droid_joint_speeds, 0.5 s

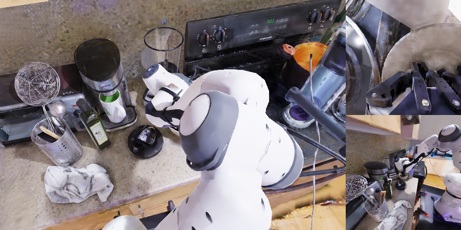R joints 103 -41 -123 -119 -76 116 16, 486 -309 30, -14 -44 -89, -20 89 -41, 12. Camera -12 -60 832, 57 -18 -80, -31 -95 0

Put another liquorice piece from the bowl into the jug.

[-0.60, 0.19, 0.62, -0.04, 0.58, 0.06, -0.45, 1.00]
